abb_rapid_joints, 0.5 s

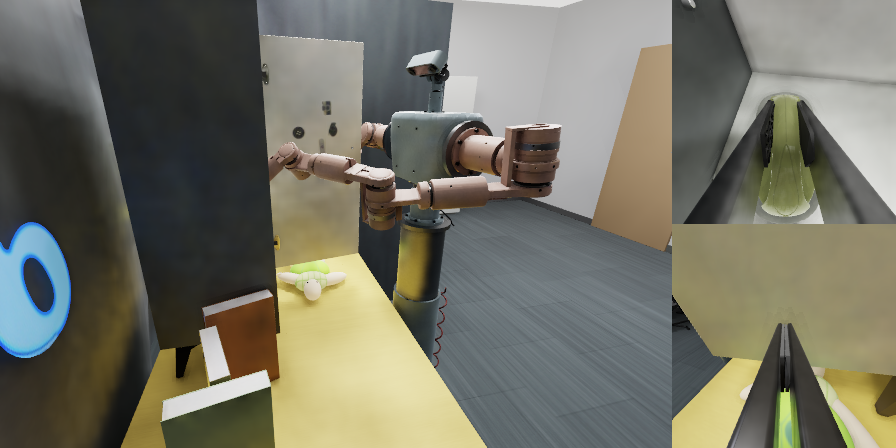R joints -77 45 70 -73 124 96 -105, 316 -268 231, -17 96 -21, 98 18 -1, 0. L joints 6 114 -11 -34 -32 67 -65, 735 37 393, 77 0 -64, -1 -100 -1, 20. Camera 675 925 722, -33 -88 -34, -94 35 0
T_ROB_R: MoveAbsJ [-77.2,44.9,69.7,-72.5,123.8,95.9,-104.9], vmax, fine, tool0;
T_ROB_R: g_MoveTo 0.0;
T_ROB_L: MoveAbsJ [6.0,113.8,-10.8,-34.4,-31.9,67.5,-64.7], vmax, fine, tool0;
T_ROB_L: g_MoveTo 19.8;

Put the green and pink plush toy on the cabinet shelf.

T_ROB_L: MoveAbsJ [5.9,113.4,-10.9,-35.5,-31.8,68.1,-64.8], vmax, fine, tool0;
T_ROB_L: g_MoveTo 45.1;
